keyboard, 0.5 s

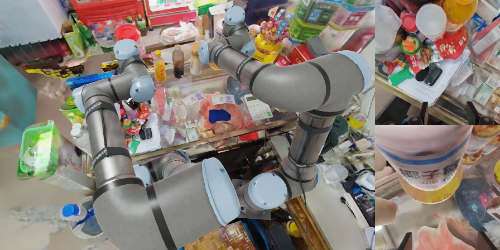R 210 783 839, 7 94 33, 98 0 -21, 80. L -182 748 488, 0 100 0, 71 0 71, 51. Camera 994, 1 89 46, 100 -1 0

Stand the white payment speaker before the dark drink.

R> d88 f59 s3 e28
